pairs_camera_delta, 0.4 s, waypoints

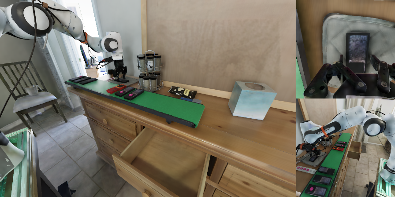R -227 -160 975, 3 88 47, 54 -40 74, 68. Camera 335, -4 -88 -47

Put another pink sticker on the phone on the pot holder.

position x=-4 y=-24 z=-9 rotation rx=+0.2 ry=-2.0 rz=-1.3 grip=-1
